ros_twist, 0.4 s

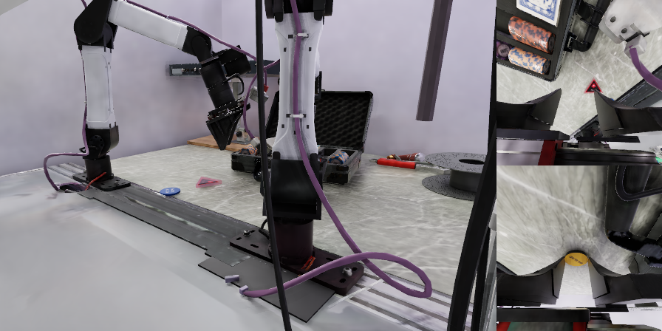R 243 -187 14, -2 7 -100, 100 3 -2, 48. L 236 59 104, 21 -30 -93, -83 -56 -1, 74. Camera -373 -551 264, 73 64 -26, 66 -75 -1

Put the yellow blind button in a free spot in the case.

right_twist: {linear: {x: 0.001, y: 0.001, z: 0.020}, angular: {x: 0.00, y: 0.00, z: 0.00}}
right_gripper: {position: 0.037}
left_twist: {linear: {x: -0.115, y: 0.024, z: -0.013}, angular: {x: -0.03, y: -0.02, z: 0.32}}
left_gripper: {position: 0.071}
